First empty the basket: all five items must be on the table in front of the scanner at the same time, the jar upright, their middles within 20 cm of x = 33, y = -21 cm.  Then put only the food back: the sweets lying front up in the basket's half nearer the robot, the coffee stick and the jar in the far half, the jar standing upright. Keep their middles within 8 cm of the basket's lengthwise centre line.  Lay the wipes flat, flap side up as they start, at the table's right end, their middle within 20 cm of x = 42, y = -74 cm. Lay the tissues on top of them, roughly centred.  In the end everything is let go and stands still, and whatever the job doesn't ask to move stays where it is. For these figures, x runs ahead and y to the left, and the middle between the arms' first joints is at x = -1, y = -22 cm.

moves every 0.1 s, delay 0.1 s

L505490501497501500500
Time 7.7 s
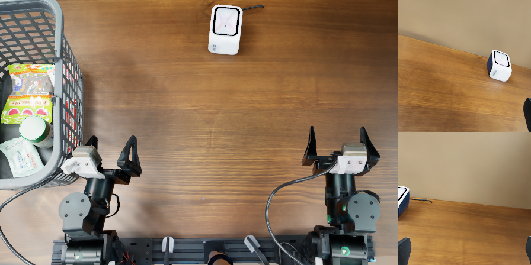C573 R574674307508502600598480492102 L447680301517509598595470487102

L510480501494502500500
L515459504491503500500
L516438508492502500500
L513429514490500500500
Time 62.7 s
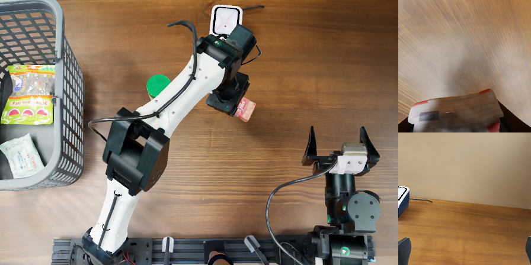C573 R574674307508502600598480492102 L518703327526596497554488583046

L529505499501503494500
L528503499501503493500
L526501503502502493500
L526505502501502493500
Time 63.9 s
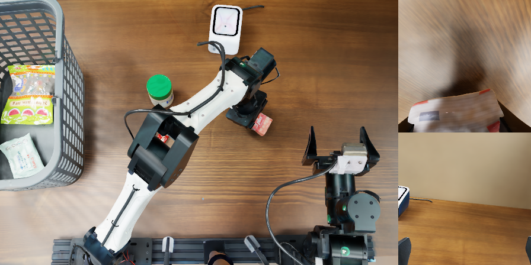C573 R574674307508502600598480492102 L532720324529595493559488580046

L506499501500500496500
L506500502500500497500
L505497502500500497500
L505495502501500497500
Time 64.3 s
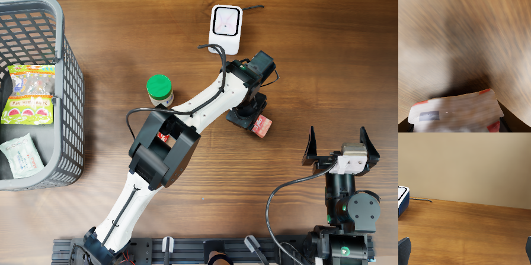C573 R574674307508502600598480492102 L532723323529595493559488580046

L505495502501500497500
L505495502500500497500
L505495502500500497500
L505495502501500497500
L504495502
L502495501
L501496500
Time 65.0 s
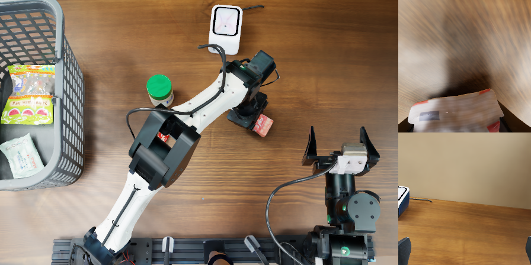C573 R574674307508502600598480492102 L533723324531595493559487579046

L501496500
L501496500
L501496500
L500496501
L500496501
L500496500
L500496500
L500496501
L500496500
L500496501
L500496500
L500496501
L500496501
L501497501
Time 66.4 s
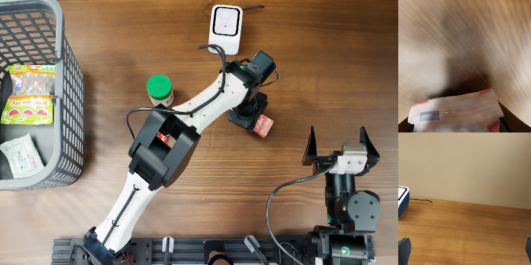C573 R574674307508502600598480492102 L533723324532595493559487580046

L501497501
L501497501
L501497501500500500524
L501497501500500500524
L501497502501500499513
L501498502
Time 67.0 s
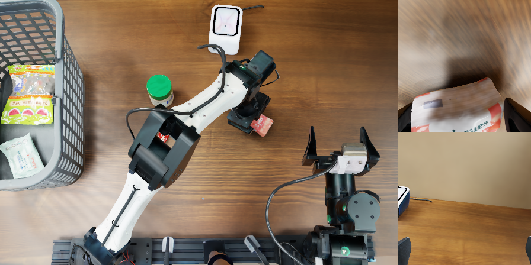C573 R574674307508502600598480492102 L533722324532595493559486580069

L501498501
L500498501
L501486501
L501474501
L501454504
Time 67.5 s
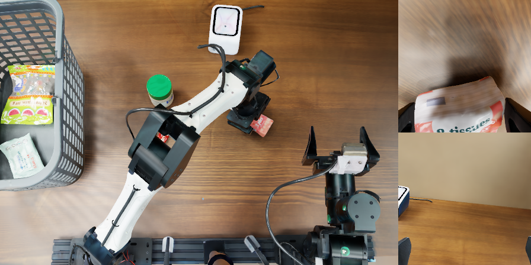C573 R574674307508502600598480492102 L532721323531595492559488580069

L501439508504501498500
L487434512508503499500
L472437515511505501500
L456446515513507505505
